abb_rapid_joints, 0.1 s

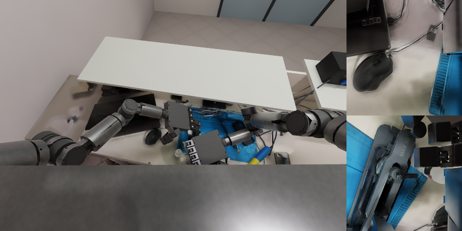R joints -45 91 92 16 -109 -93 11, 181 -121 70, 14 8 -99, -41 -90 -13, 13, tips -109 -58 137, -109 -77 129, -78 -86 134, -51 -80 43, -35 -101 42. L joints -118 -107 -73 35 -56 -50 -81, 308 9 97, -6 49 -87, 71 -59 -38, 163, tips -105 7 160, -198 180 112, -174 202 111, -47 84 40, -29 104 40. Torso joints 36. Base. Camera 37 0 799, 47 0 -88, 0 -100 -1
T_ROB_R: MoveAbsJ [-45.0,91.2,91.8,16.3,-109.2,-92.6,11.1], vmax, fine, tool0;
T_ROB_R: g_MoveTo 13.2;
T_ROB_R: Set_thumb [-108.9,-57.7,136.7];
T_ROB_R: Set_index [-109.5,-76.7,129.0];
T_ROB_R: Set_middle [-77.7,-85.7,133.7];
T_ROB_R: Set_ring [-51.1,-79.9,42.9];
T_ROB_R: Set_little [-34.6,-101.2,41.7];
T_ROB_L: MoveAbsJ [-117.9,-106.9,-72.7,35.0,-56.3,-50.4,-80.5], vmax, fine, tool0;
T_ROB_L: g_MoveTo 163.3;
T_ROB_L: Set_thumb [-105.4,7.0,160.1];
T_ROB_L: Set_index [-198.1,180.0,112.2];
T_ROB_L: Set_middle [-174.3,202.3,111.0];
T_ROB_L: Set_ring [-47.0,83.8,39.8];
T_ROB_L: Set_little [-28.8,103.6,39.5];
Set_torso [36.2];
Set_base [0.0,0.0,0.0];

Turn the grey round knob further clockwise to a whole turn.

T_ROB_R: MoveAbsJ [-42.7,87.5,94.5,31.7,-103.0,-87.1,-0.6], vmax, fine, tool0;
T_ROB_R: g_MoveTo 10.9;
T_ROB_R: Set_thumb [-109.0,-58.2,136.3];
T_ROB_R: Set_index [-110.0,-77.0,128.2];
T_ROB_R: Set_ring [-51.2,-80.0,42.6];
T_ROB_R: Set_little [-34.7,-101.3,41.5];
T_ROB_L: g_MoveTo 161.8;
T_ROB_L: Set_thumb [-105.0,6.5,160.1];
T_ROB_L: Set_index [-198.8,180.8,112.0];
T_ROB_L: Set_middle [-174.5,202.7,111.4];
T_ROB_L: Set_ring [-47.2,84.0,39.1];
T_ROB_L: Set_little [-29.0,103.7,38.8];
Set_base [0.0,-0.1,0.0];
